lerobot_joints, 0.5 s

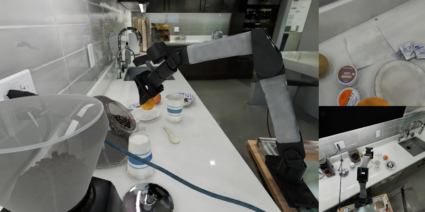R joints -23 115 100 -27 -1 -1, 494 -203 120, 69 -27 -67, -37 -93 0, 50. Camera 342 484 420, 13 -90 -42, -99 -14 0
{"j1.pos": -22.6, "j2.pos": 114.8, "j3.pos": 99.8, "j4.pos": -26.9, "j5.pos": -0.9, "j6.pos": -0.8, "grip.pos": 68}

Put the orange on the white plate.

{"j1.pos": -31.4, "j2.pos": 136.8, "j3.pos": 130.9, "j4.pos": -32.6, "j5.pos": -0.4, "j6.pos": -0.1, "grip.pos": 12}
